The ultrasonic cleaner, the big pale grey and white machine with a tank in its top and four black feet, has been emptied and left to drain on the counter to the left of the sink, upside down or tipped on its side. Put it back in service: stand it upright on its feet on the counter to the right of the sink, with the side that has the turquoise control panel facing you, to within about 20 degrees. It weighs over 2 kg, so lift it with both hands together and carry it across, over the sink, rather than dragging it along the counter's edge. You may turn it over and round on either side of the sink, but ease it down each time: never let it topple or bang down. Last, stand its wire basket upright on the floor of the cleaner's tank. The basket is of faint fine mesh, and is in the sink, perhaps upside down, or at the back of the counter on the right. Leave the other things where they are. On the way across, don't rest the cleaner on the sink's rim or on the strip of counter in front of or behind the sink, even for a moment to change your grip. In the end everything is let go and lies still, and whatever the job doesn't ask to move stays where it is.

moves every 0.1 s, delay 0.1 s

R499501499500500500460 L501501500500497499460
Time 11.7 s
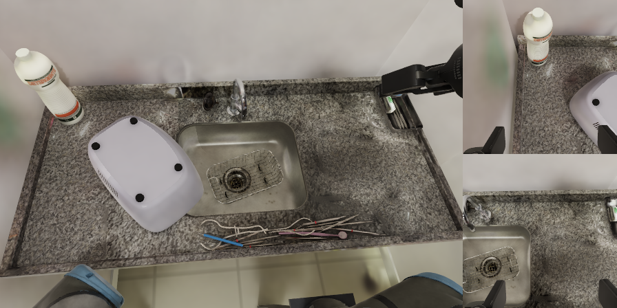C562 R578587324498587549600499507088 L393589310498588547600497509087

R498503498500500500460 L501502500499493498460
R490512493501497500460 L503505501498484495460
R482520489501493501460 L504508501498478492460
R471531484503484503460 L506513501497473490460
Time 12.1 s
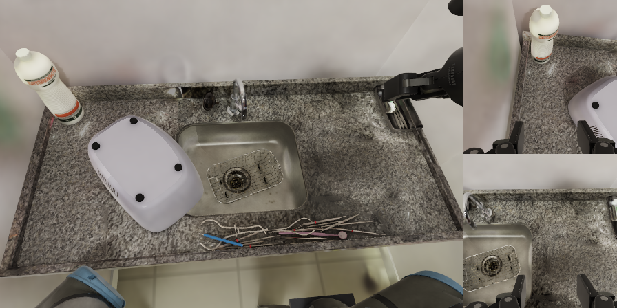C562 R575589323497587549600499509049 L394590310496589546597493522051

R465537481504476504465 L507515501497473490462
R458545479505472505481 L509518502496473491474
R454547480505472505500 L510520502497473492490
R452550482504474505500 L511522501496474492500
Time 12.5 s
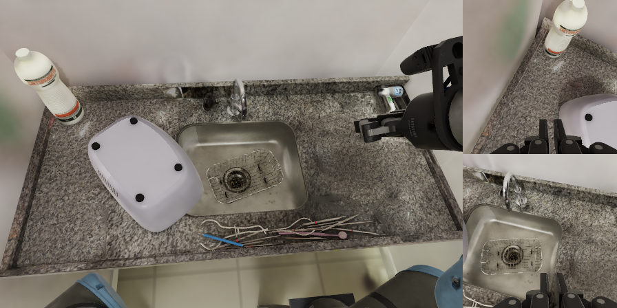C562 R562604316478584550593502538009 L396596311492591540582484555009

R452550484504475504500 L512523501496475492500
R451550487504477504500 L512525501496476492500
R450550490504477505500 L513526502496476493500
R449550495503478505500 L514528501496475493500
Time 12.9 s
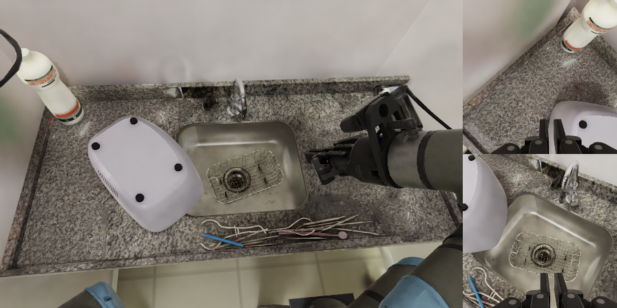C562 R544622310458579544576504565009 L401605311489594532558480579009

R449551498503478505500 L515530501496474493500
R449550505503478505500 L516533501496473493500
R450549509503477505500 L516534501496473493500
R452546517503478505500 L517536501495472492500
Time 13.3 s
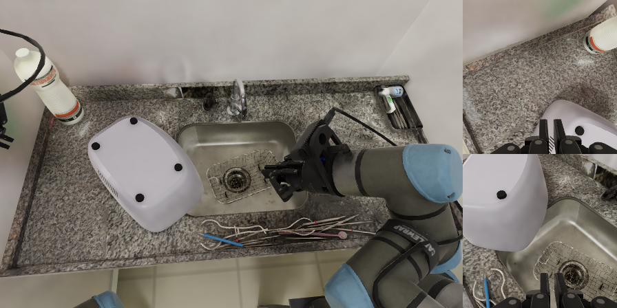C562 R525641311442574533554506584009 L407616311489597523527480594009

R454543521503479505500 L517537501495472492500
R458538529503480506500 L518538501495471493500
R460532533503481506500 L517537501495471494500
R465526537503482506500 L516537500495471494500
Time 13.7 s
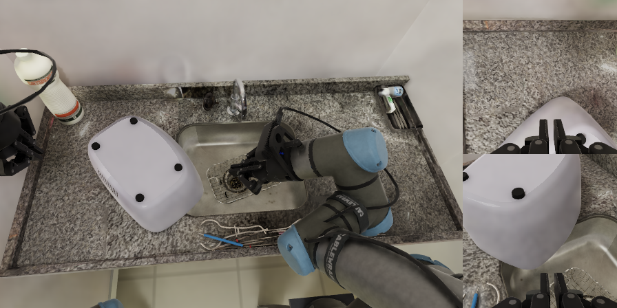C562 R508656319430569518529505596009 L413629312491599513489486598009

R468522538503483506500 L515537500495471494500
R473518537503484506500 L514536500496471494500
R475516534503485506500 L513534501496471494500
R478514525503489505500 L511534501496471495500
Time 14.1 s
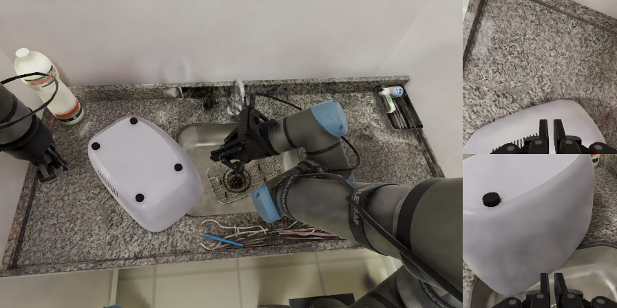C562 R497664332422563504507503600009 L419643311496600505453494588009

R480513519502492504500 L511536502496471495500
R479514509501496502500 L509543503497482497500
R477516504 L507549504499492499500
R481513499 L505540503
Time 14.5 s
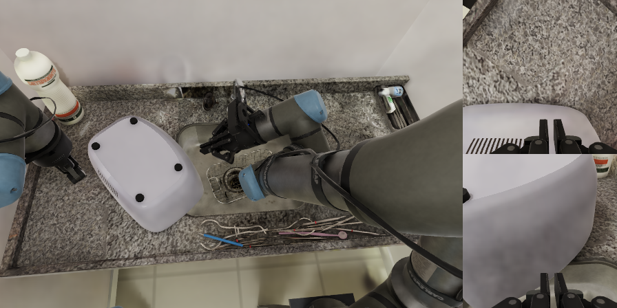C562 R489669339419559498498500600009 L422657312500600500429500570009

R487509500 L503527502
R494504500 L501511501
R497502501 L500505501
hold
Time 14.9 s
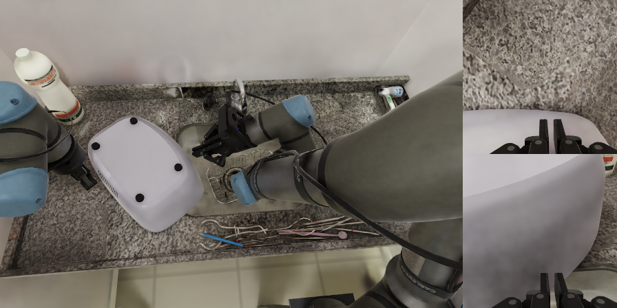C562 R485673338419559498497501600009 L423666313500600500428500570009

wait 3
R500500499 L500500502500502500500
R501500497 L499500503
R503500492 L498500507500507500500
R504499489 L496500511500509500500
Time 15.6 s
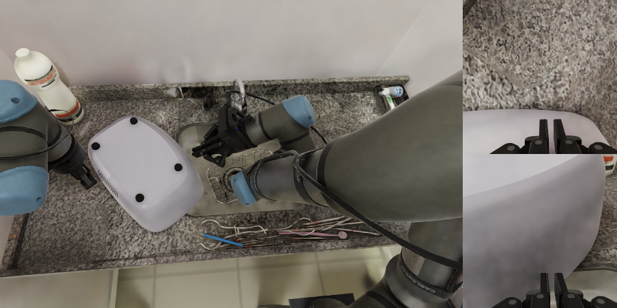C562 R485673338419559498497501600009 L423666314500600500430500571009

R504499486 L495500515500513500500
R504499484 L495500516500514500500
R503499483 L496500517500514500500
R502499483 L497500518500514500500
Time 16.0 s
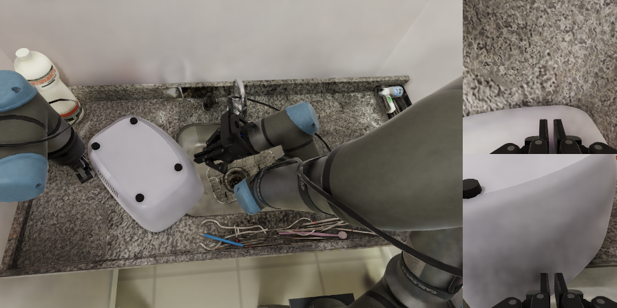C562 R486673333419559498497501600009 L421666319500600500442500582009

R501499484501499501500 L498500518500513500500
R500499484 L499500518500513500500
R499499484500498500500 L500500517500513499500
R498499483 L501501518500513499500
